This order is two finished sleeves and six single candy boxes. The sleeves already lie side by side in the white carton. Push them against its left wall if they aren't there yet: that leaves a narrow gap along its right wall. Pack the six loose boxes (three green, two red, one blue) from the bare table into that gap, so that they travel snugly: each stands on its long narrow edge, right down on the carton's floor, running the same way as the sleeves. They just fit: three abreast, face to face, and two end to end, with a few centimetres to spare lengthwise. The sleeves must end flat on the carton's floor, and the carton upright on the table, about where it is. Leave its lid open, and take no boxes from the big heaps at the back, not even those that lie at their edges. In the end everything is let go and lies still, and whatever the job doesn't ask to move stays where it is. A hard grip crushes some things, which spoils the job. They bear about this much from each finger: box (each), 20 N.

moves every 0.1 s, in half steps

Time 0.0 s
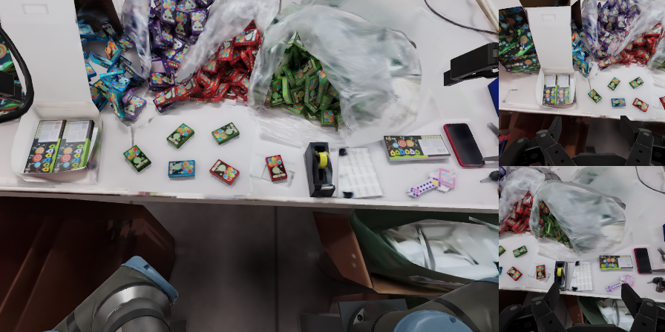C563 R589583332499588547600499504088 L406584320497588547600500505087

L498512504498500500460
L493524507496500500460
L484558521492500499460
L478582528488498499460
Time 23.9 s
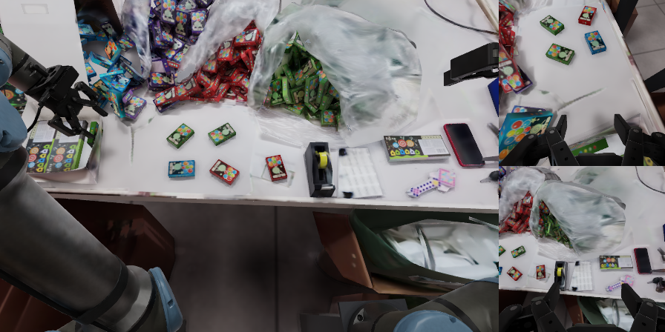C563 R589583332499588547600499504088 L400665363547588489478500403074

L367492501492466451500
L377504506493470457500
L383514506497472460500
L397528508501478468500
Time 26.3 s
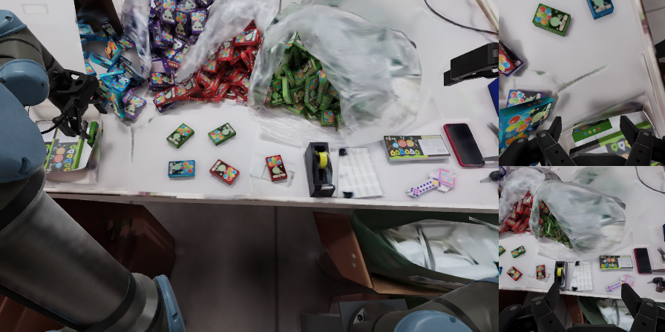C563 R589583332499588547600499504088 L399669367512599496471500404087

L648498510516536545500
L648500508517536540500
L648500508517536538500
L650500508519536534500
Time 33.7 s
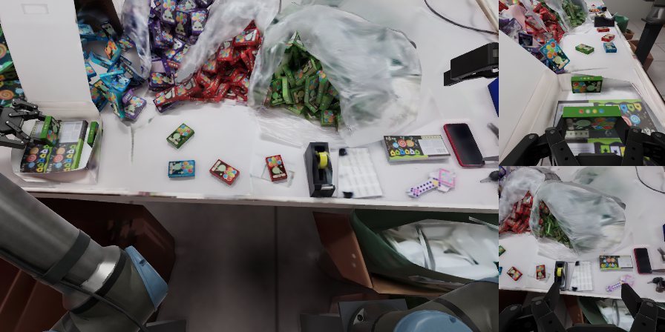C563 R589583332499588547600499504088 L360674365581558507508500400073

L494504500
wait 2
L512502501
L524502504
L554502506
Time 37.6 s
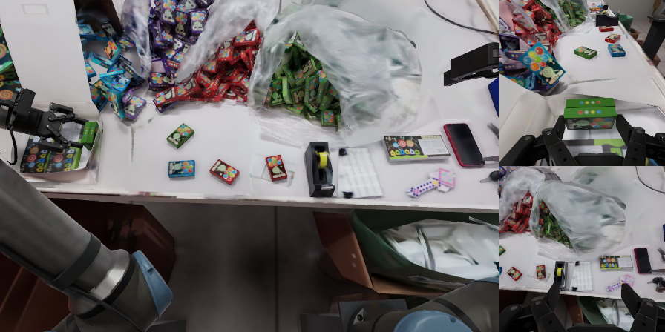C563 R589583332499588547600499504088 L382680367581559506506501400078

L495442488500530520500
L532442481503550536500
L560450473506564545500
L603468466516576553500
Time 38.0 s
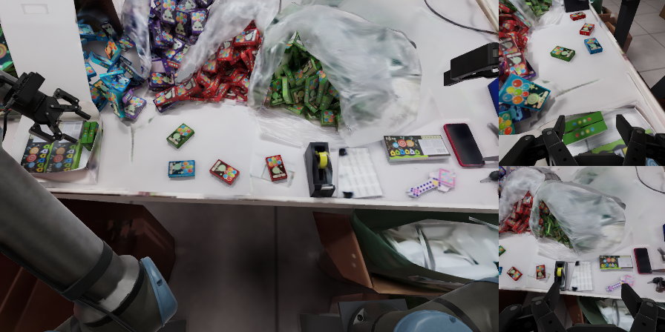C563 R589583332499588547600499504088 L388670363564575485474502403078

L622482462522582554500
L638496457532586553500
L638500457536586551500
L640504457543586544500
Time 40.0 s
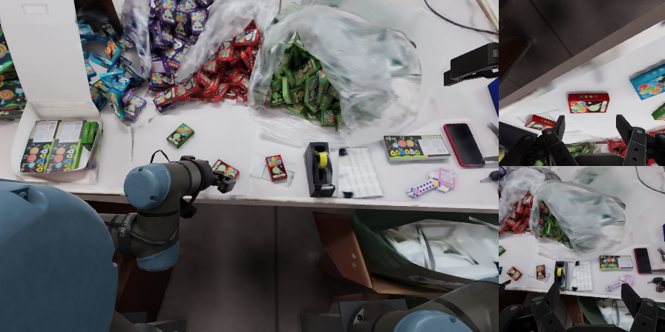C563 R589583332499588547600499504088 L484676336531582549415500553078

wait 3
L502506502500500500509
L504510504500502500509
L507520511500502500508
L511528515
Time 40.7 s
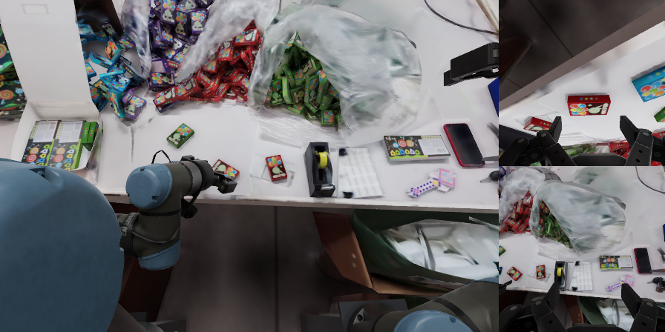C563 R589583332499588547600499504088 L484679337531582549416500554087

L513536517
L511538515
L507534513
L505530508
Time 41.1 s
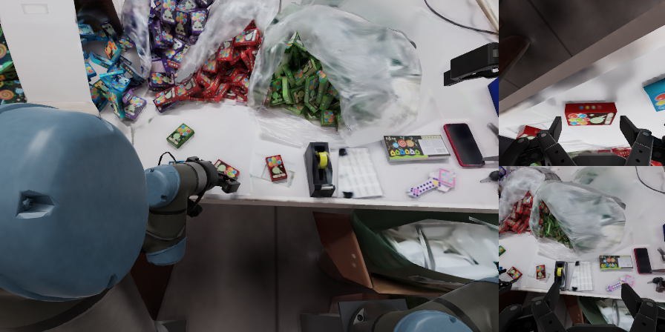C563 R589583332499588547600499504088 L486685339531582548416500554087

L503522506
L504516502
L502506502
hold
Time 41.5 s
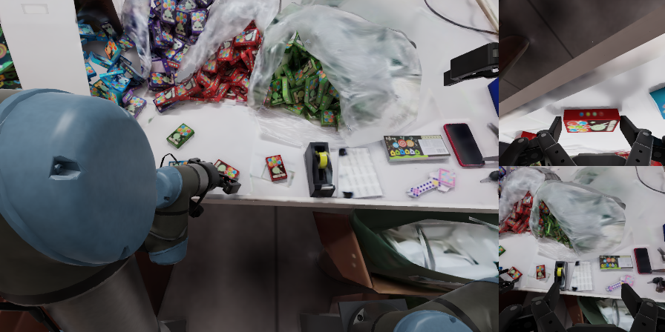C563 R589583332499588547600499504088 L486687340531582548416500554087

hold
hold
L502500500498500500488
L500500500498500500488
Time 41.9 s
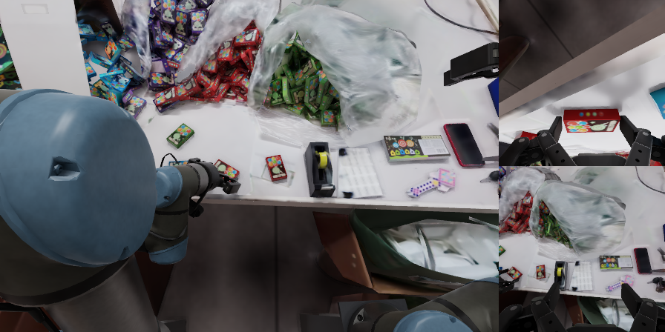C563 R589583332499588547600499504088 L486687340531582548416500554081

L500498500500500500489
hold
hold
hold
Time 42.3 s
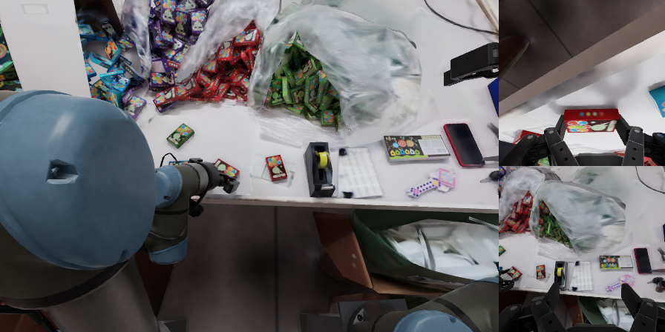C563 R589583332499588547600499504088 L486687340531582548416500554075

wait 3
L500500500500500500506
L500500500500500500506
L500500500500500500505
hold
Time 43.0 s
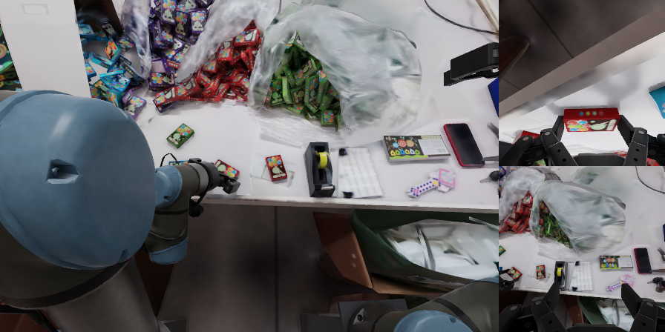C563 R589583332499588547600499504088 L486687340531582548416500554081

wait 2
L500500500500500500494
L500500500500500500494
L500500500500500500494
hold
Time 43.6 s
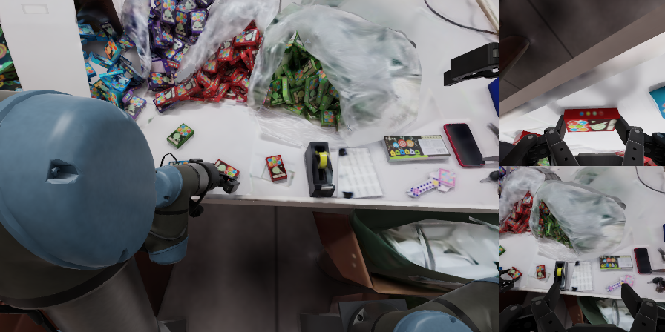C563 R589583332499588547600499504088 L486687340531582548416500554075

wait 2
L498492500
L496486500
L482470501496494502500
L468460501494490503500
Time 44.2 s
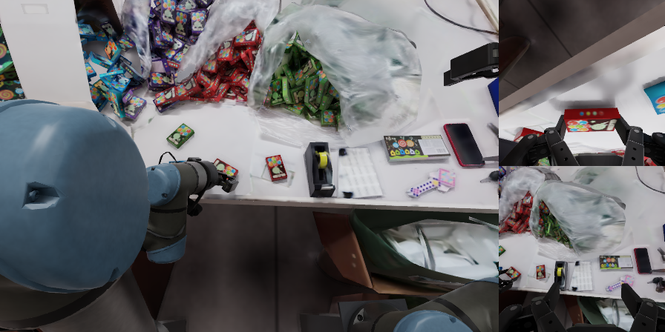C563 R589583332499588547600499504088 L485684340530583547415501553074

L435450509483472509500
L413450513477460512500
L382456522463440515500
L365466525455432514500
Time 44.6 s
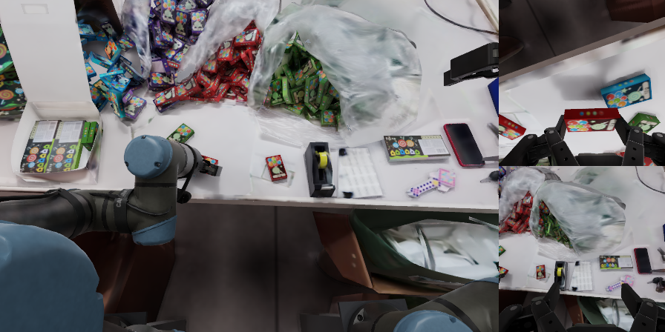C563 R589583332499588547600499504088 L468677342512592537404501528074

L353470532447424508500
L353472530446424504500
L353472530446422496500
L355474528447422492500
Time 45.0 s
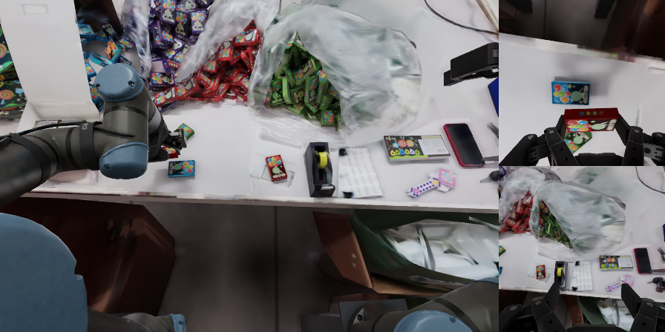C563 R589583332499588547600499504088 L442672347500600506402501480074

L355474528449422482500
L357474528450422476500
L357474530454422470500
L359476530457422466500
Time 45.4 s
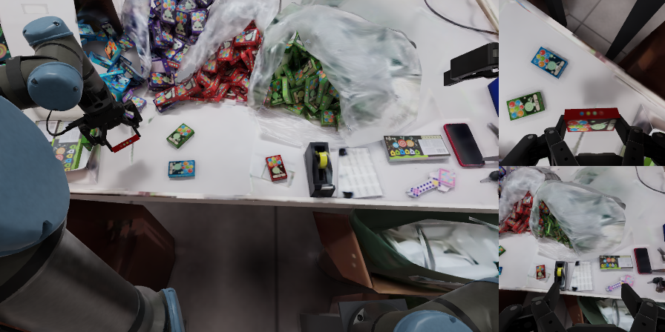C563 R589583332499588547600499504088 L416667353519596479424501435074

L363478531463424461500
L365482531467424457500
L369488529476428456500
L371492529480430454500
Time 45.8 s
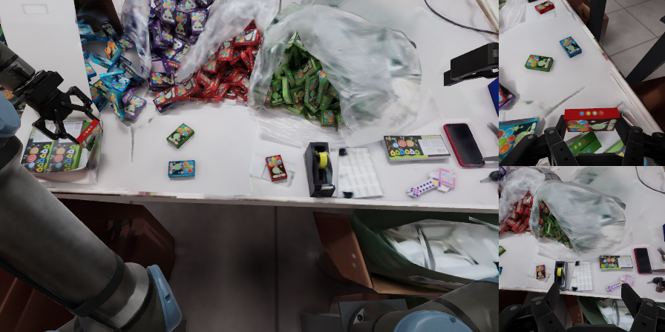C563 R589583332499588547600499504088 L392664358554581478461501408074

L379500528488438457500
L385508529489442461500
L398522524495454467500
L406532522496460472500
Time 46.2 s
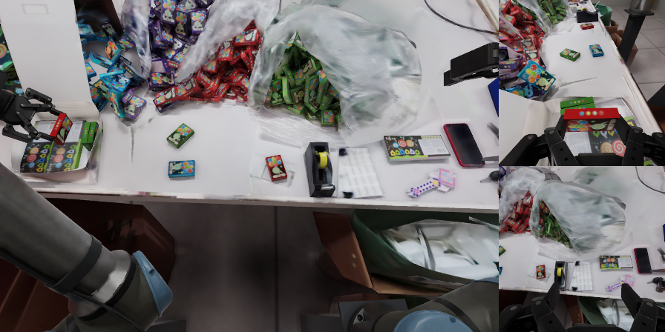C563 R589583332499588547600499504088 L373665362575566494492500400074

L424536518500472480500
L439536515501480486500
L461526509501488492500
L473518506500492496500
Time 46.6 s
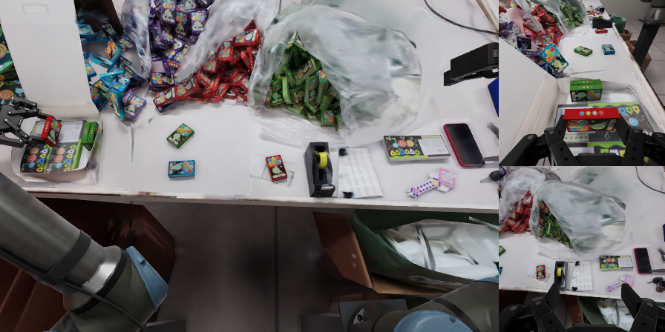C563 R589583332499588547600499504088 L361672365581558506507500400074

L490506503
L494502503
hold
hold
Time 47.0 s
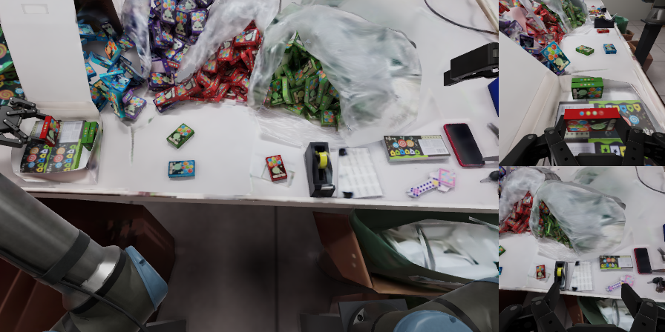C563 R589583332499588547600499504088 L360672365581558507508500400074

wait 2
L514502501
L526502502
L558504505502500500500
L578502508504500500500
L584504509
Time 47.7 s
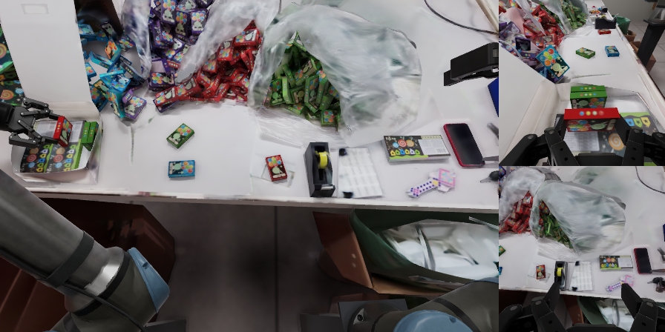C563 R589583332499588547600499504088 L371674366581558507508501400074

L572504508
L548508506
L532512503
L512520501
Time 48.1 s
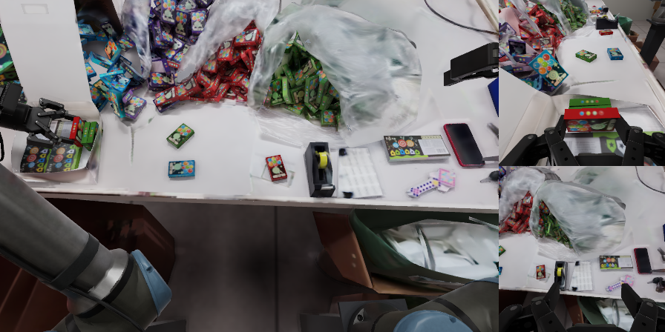C563 R589583332499588547600499504088 L378675367581558508508502400074

L504524500
L500528500
L500528500
L502524500
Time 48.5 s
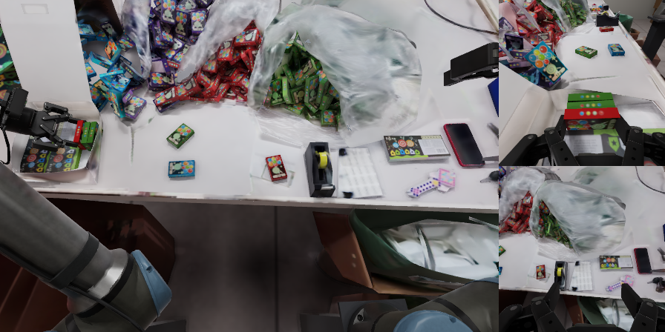C563 R589583332499588547600499504088 L379680367581558508508502400074

L502518500
L502508498
hold
hold
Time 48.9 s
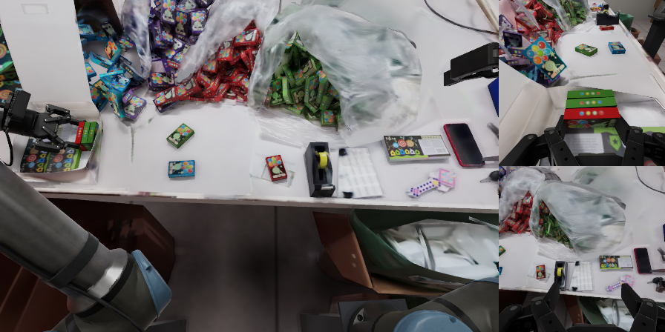C563 R589583332499588547600499504088 L379682367581558508508502400074

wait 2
L500500500502500500505
L500500500502500500505
L500500500502500500505
hold
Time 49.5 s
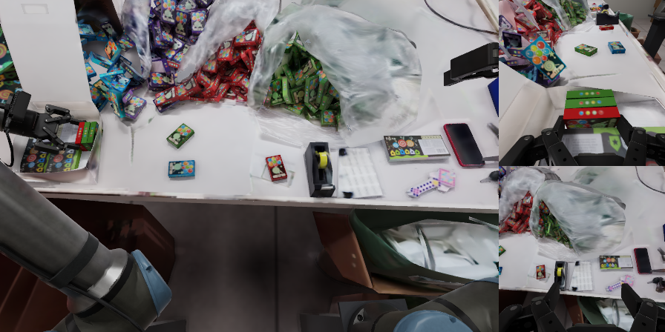C563 R589583332499588547600499504088 L379682367581558508508503400079

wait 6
L498496500
L494492500
L486478499498502502500
L480468496498506506500
L477450490498520522500
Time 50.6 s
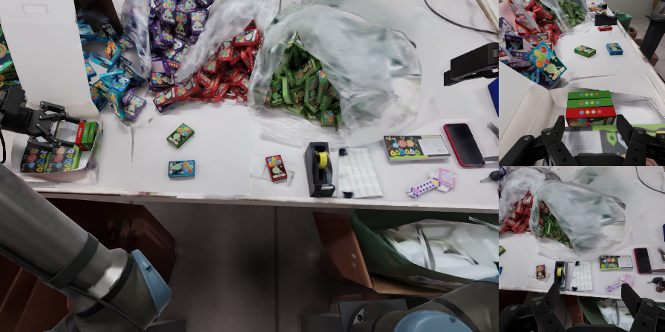C563 R589583332499588547600499504088 L377678367580560506506502400079

L479442482499534536500
L490446475504556552500
L498458470507570559500
L513478467515584559500
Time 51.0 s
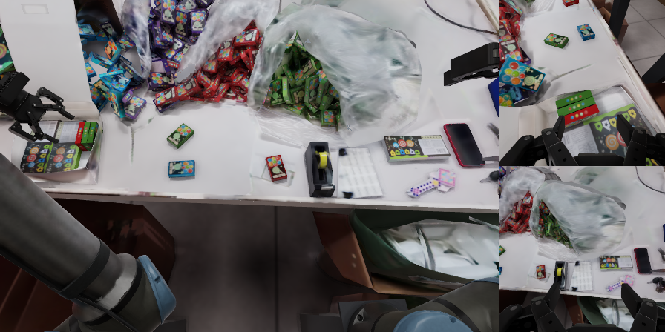C563 R589583332499588547600499504088 L375669362556582484470501404079

L517490463522590554500
L523500464530594547500
L523500466535594543500
L525500468541592536500
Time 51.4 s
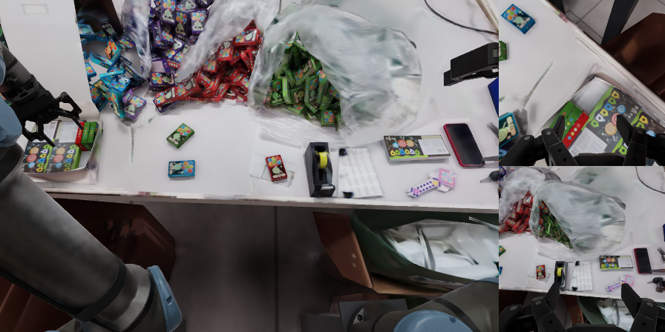C563 R589583332499588547600499504088 L379669355517597480423501437079

L525500468546592530500
L522500472545582520500
L520500476539572513500
L513500485528550506500
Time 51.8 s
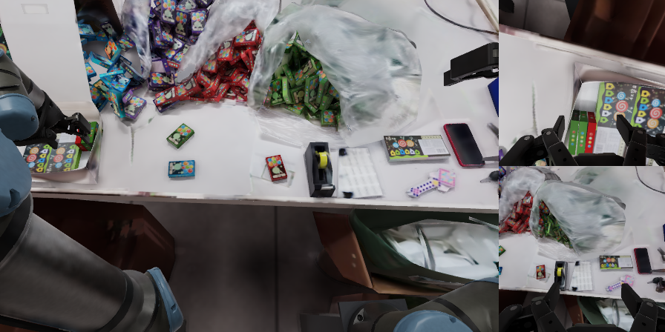C563 R589583332499588547600499504088 L383669350500600503402501482079

L509500489518534503500
L504500496508514501500
L502502498504506500500
hold
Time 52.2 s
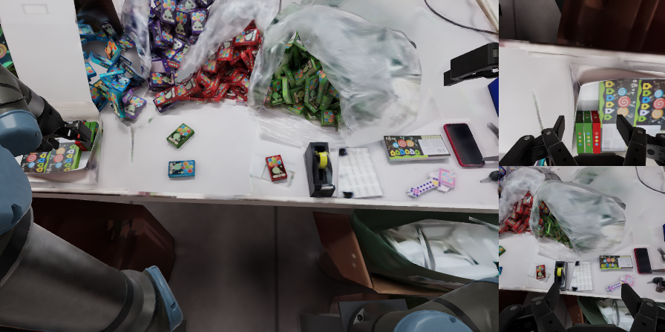C563 R589583332499588547600499504088 L384669350500600509400500492079

hold
hold
hold
L500500500498500500460
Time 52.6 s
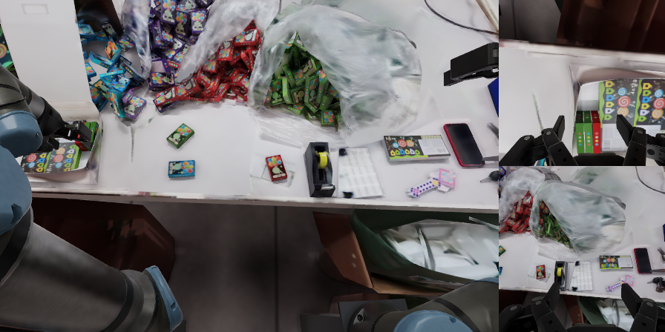C563 R589583332499588547600499504088 L384669349500600509400500492079

L500500500498500500460
L500500500500500500460
L500502500500500500460
L500500500500500500465
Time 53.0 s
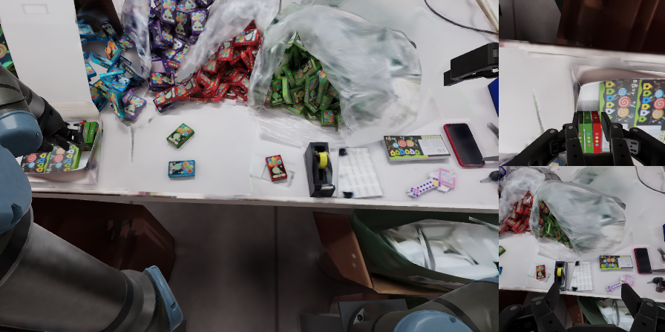C563 R589583332499588547600499504088 L384669349500600509400500492030

L500498500500500500475
L500500500500500500490
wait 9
L502512500
L502520502498500500500
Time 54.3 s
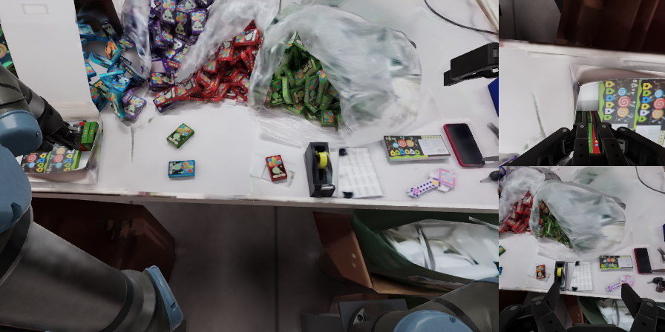C563 R589583332499588547600499504088 L384670350500600509400500492012

L504536504496500500500
L502544504494500500500
L501552506
L499554508
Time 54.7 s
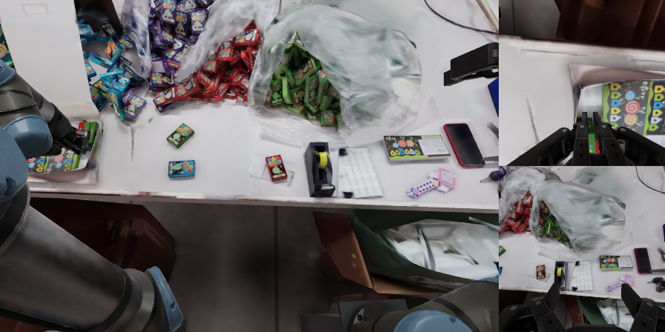C563 R589583332499588547600499504088 L384678351500600506400501492012

L499550512
L499546516
L498530522
L498516530
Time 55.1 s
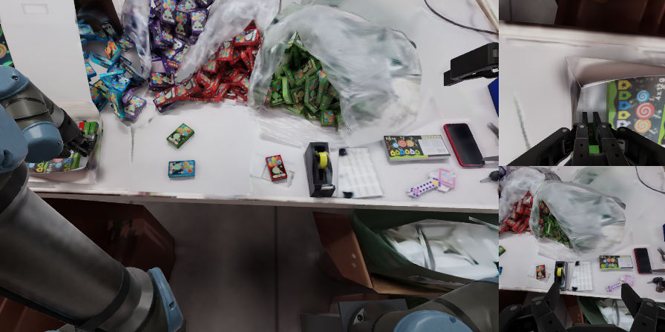C563 R589583332499588547600499504088 L384685354500600506400501492012

L497504532
L497502532
L498500528
L498500528
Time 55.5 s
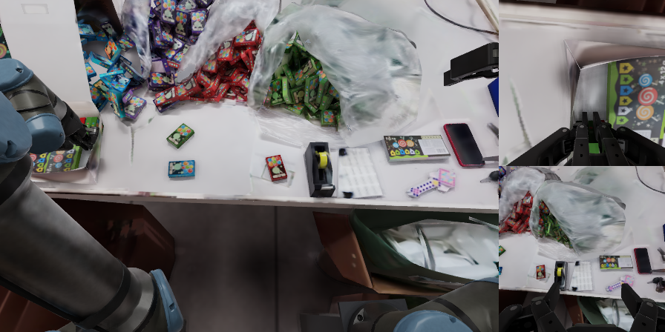C563 R589583332499588547600499504088 L384685360500600506400501492012

L498500520
L499502516
L500498502
L500496494
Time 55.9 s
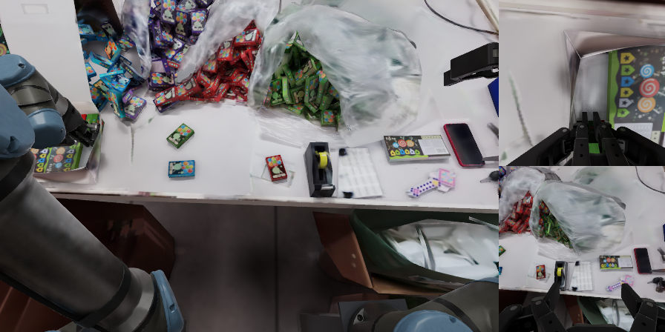C563 R589583332499588547600499504088 L384685362500600506400501492012

L499478482
L500462476
L500434474502500502500
L500422476504500502500
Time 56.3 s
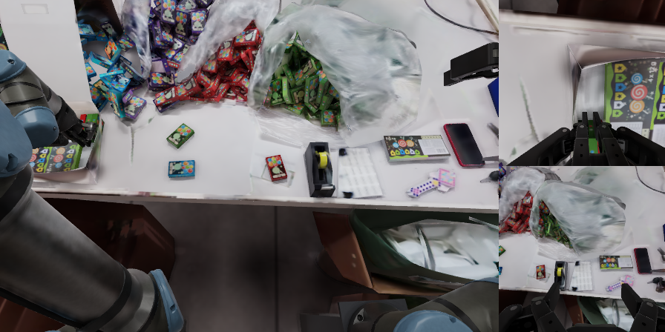C563 R589583332499588547600499504088 L384678358500600507400500493012

L499430484506500500500
L499450488
L500478494
L500490496
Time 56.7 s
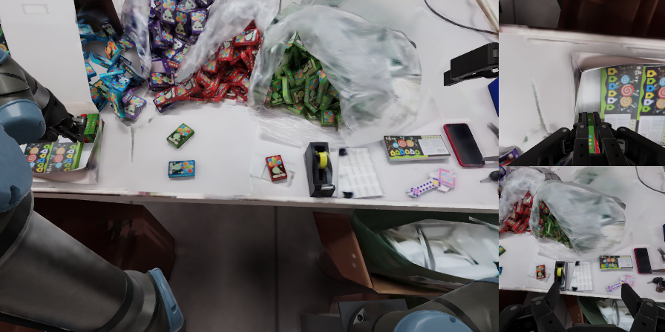C563 R589583332499588547600499504088 L384670356500600509400501493012

hold
hold
L510498499502502502540
L522496498504506502540
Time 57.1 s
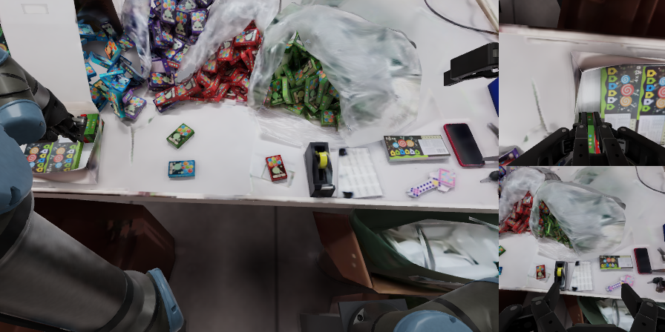C563 R589583332499588547600499504088 L385669356500600509400500493019

L555496494506518500540
L579496492508526499540
L615496489512536499540
L633496489516542499537
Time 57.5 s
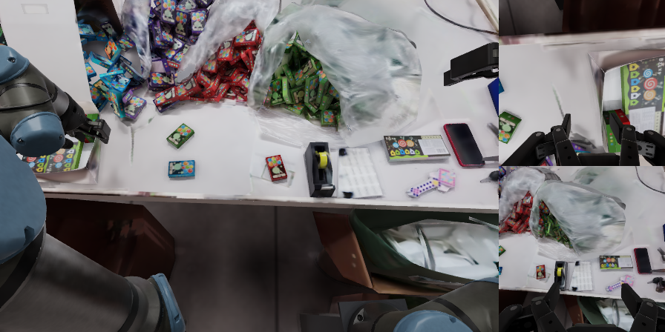C563 R589583332499588547600499504088 L400669355502599515401500510068

L648498486518546497525
L648500486518548496513
L650502486517546493500
L650502486517548493500
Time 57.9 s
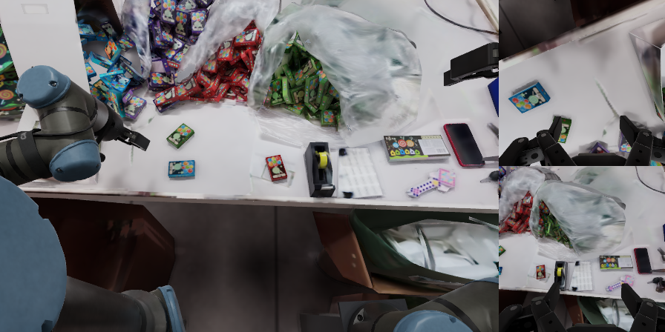C563 R589583332499588547600499504088 L427669352511596524408500539087

L652502484515546493500
L652500484515548491500
L652500484515548489500
L650500484515548489500
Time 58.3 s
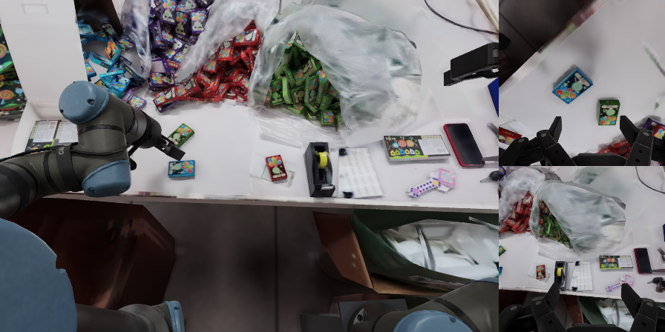C563 R589583332499588547600499504088 L454669350524593528423500564087

L652504482513546489500
L652504484511546487500
L652504482509548485500
L650502484509548485500
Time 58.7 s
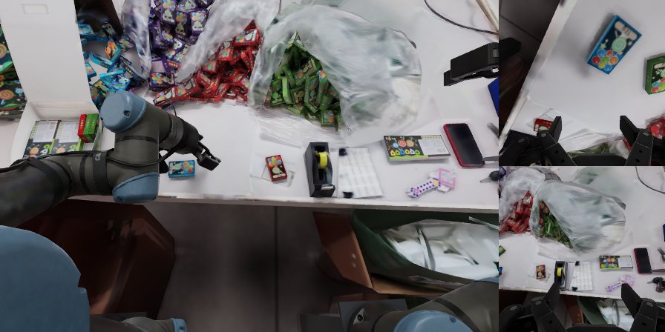C563 R589583332499588547600499504088 L481669347540588525445501584087

L650502484509546487500
L648504484507546485500
L634514485505538486500
L622524486503532488500
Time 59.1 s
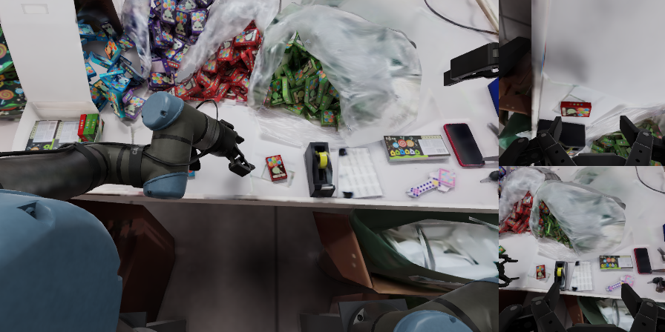C563 R589583332499588547600499504088 L506670344553583517469500595087

L593532490502518494500
L573532492500512496500
L541526495
L526520496
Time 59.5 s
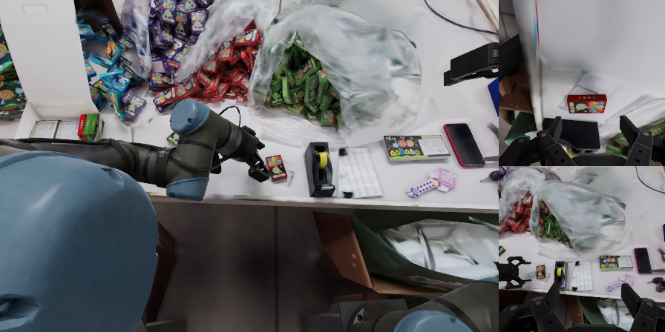C563 R589583332499588547600499504088 L518675343556582513476501597087

L510510499
L506506499
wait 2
L502506500
L504510500
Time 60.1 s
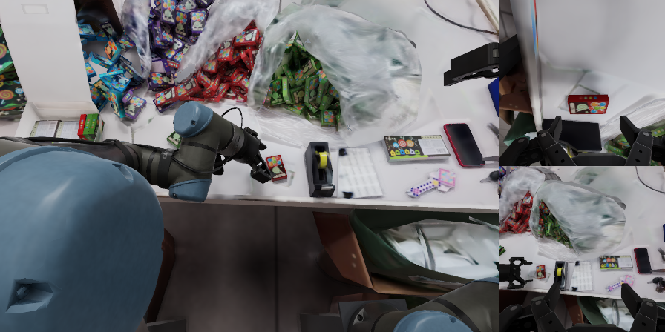C563 R589583332499588547600499504088 L519677343556582513476501597087

L512520501
L518528503
L520536504502502500500
L518538503
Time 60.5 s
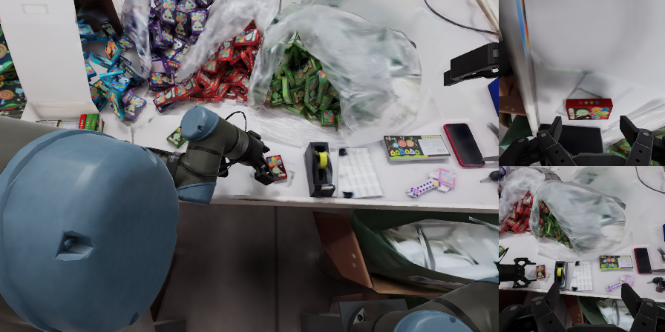C563 R589583332499588547600499504088 L522682343556582514477500597087

L514534501
L510532501
L506522500
L504516500
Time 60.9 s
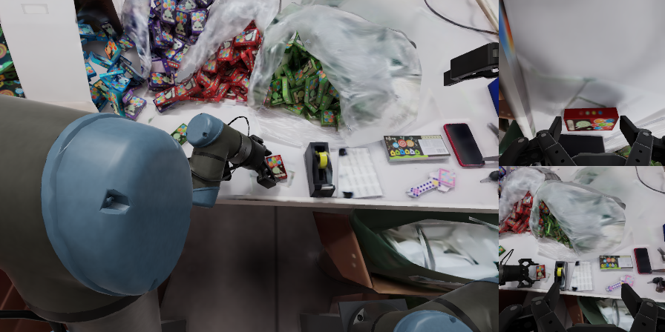C563 R589583332499588547600499504088 L524687344556582514477500597087

L502506500
hold
hold
hold
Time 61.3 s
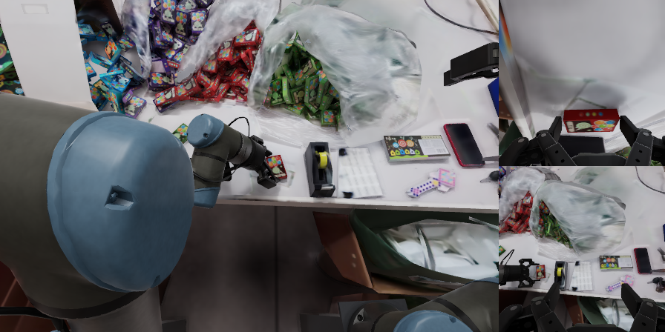C563 R589583332499588547600499504088 L524687344556582514477500597087

L500500500500500502488
L500500500500500500488
L500500500500500500489
hold
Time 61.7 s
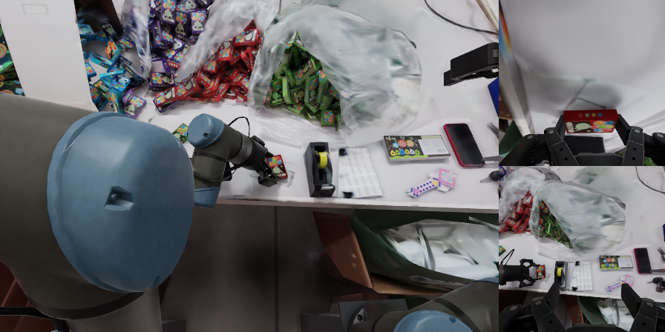C563 R589583332499588547600499504088 L524687344556582514477500597075

hold
hold
L500500500500500500506
L500500500500500500506
L500500500500500500505
